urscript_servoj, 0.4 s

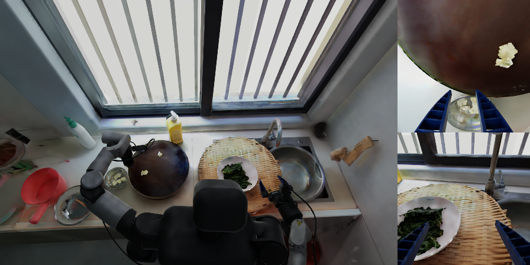R joints 38 -20 -30 -128 81 -40 26, 313 -355 149, 93 24 -28, 25 -97 -1, 102. L joints -68 79 -68 -71 -85 -78 -37, 417 435 101, 0 1 -100, -88 -48 0, 37. Camera -99 30 1244, 55 1 -84, 2 -100 1
servoj([0.6666, -0.3548, -0.5253, -2.2303, 1.4135, -0.7036, 0.4572]) # right
rq_move(0) # right
servoj([-1.1889, 1.3748, -1.1855, -1.2351, -1.4898, -1.3645, -0.6415]) # left
rq_move(163) # left

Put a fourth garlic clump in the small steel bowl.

servoj([-1.3551, 1.0561, -1.2084, -1.0547, -1.5732, -1.4433, -0.5473]) # left
rq_move(160) # left
